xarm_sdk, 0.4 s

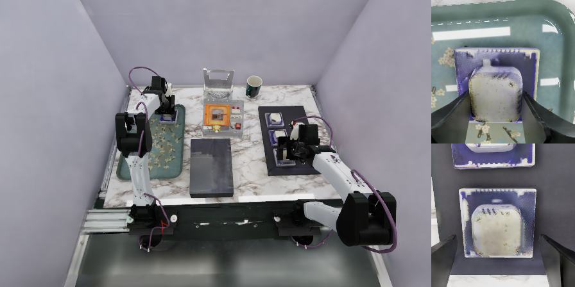R 269 -294 72, 56 3 -83, 4 -100 -1, 88. L 535 295 45, 52 -1 -85, -3 -100 0, 50. Camera -111 45 851, 49 -1 -87, -1 -100 0
right.set_servo_cartesian([269.4, -293.7, 72.4, -179.5, -34.1, 1.8])
right.set_gripper_position(849)
left.set_servo_cartesian([534.8, 294.8, 45.2, -179.7, -31.5, -2.0])
left.set_gripper_position(484)

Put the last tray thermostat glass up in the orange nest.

right.set_servo_cartesian([284.6, -257.4, 135.1, -158.9, -33.3, -9.8])
right.set_gripper_position(850)
left.set_servo_cartesian([524.3, 280.2, 127.7, -187.3, -32.7, 2.5])
left.set_gripper_position(308)
